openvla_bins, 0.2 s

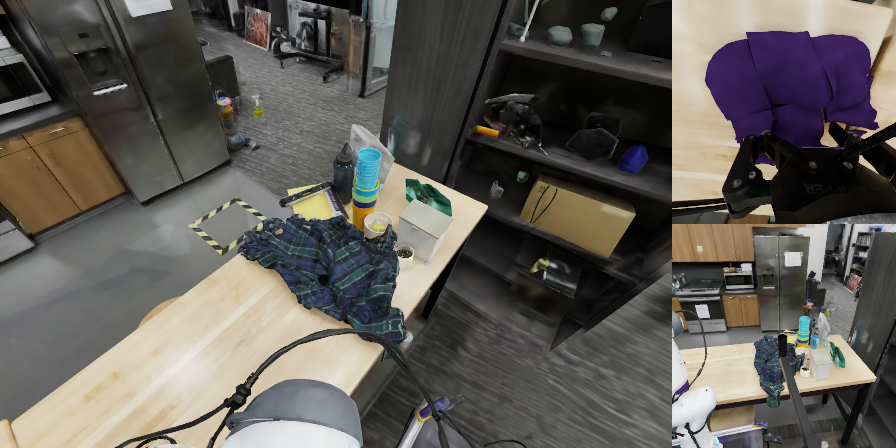R -418 596 611, -2 68 74, -56 60 -57, 88. Camera 904, 1 -68 -73

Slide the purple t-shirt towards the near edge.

141 137 119 128 128 128 255
